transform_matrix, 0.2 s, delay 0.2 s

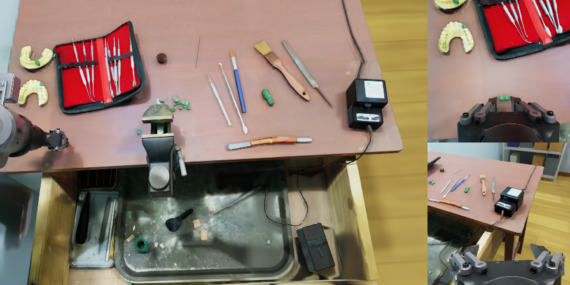R 295 -450 106, 74 31 -60, 39 -92 0, 90. L 474 285 12, 30 -2 -95, -11 -99 -1, 24. Camera 169 -25 719, 38 -2 -93, -6 -100 0
right matrix: 0.551 0.392 0.737 0.295 0.238 -0.920 0.312 -0.450 0.800 0.004 -0.600 0.106; gripper: 0.090
left matrix: 0.949 -0.106 0.298 0.474 -0.104 -0.994 -0.024 0.285 0.298 -0.008 -0.954 0.012; gripper: 0.024

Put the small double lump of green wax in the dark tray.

left matrix: 0.949 -0.106 0.296 0.475 -0.103 -0.994 -0.024 0.284 0.297 -0.008 -0.955 0.011; gripper: 0.000
